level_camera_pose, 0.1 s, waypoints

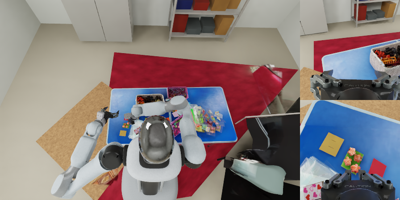R -169 1396 478, -32 95 -2, -32 -9 94, 18. L -279 1190 535, 24 59 77, 95 1 -30, 101. Camera 1432, 2 89 46, 100 -2 0
R458849370468595498468491594018 L430797384524559577595501470101

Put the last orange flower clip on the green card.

R458850369468595498468492594005
